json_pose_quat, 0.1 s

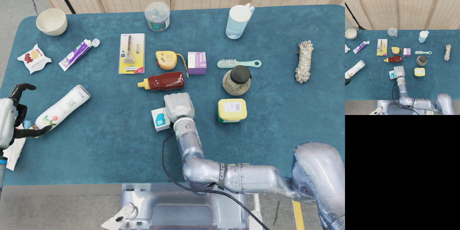R 383 39 31, -14 50 -86, 97 25 -1, 57, tips -29 91 117, -44 139 131, -41 81 83, -51 85 62, -65 76 51. L 338 355 227, 55 -39 -74, 83 26 49, 91, tips -17 72 137, -11 152 144, 11 77 95, 23 85 78, 40 86 69. Camera 150 0 715, 33 4 -94, 1 -100 -4
{"right": {"position": [0.383, 0.039, 0.031], "rotation": [0.215, -0.589, -0.762, -0.161], "gripper": 0.057, "thumb": [-0.029, 0.091, 0.117], "index": [-0.044, 0.139, 0.131], "middle": [-0.041, 0.081, 0.083], "ring": [-0.051, 0.085, 0.062], "little": [-0.065, 0.076, 0.051]}, "left": {"position": [0.338, 0.355, 0.227], "rotation": [0.361, 0.607, 0.707, 0.036], "gripper": 0.091, "thumb": [-0.017, 0.072, 0.137], "index": [-0.011, 0.152, 0.144], "middle": [0.011, 0.077, 0.095], "ring": [0.023, 0.085, 0.078], "little": [0.040, 0.086, 0.069]}}

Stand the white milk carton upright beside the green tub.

{"right": {"position": [0.383, 0.037, 0.027], "rotation": [0.210, -0.588, -0.766, -0.154], "gripper": 0.087, "thumb": [-0.029, 0.090, 0.118], "index": [-0.044, 0.140, 0.131]}, "left": {"gripper": 0.095, "index": [-0.010, 0.152, 0.144]}}
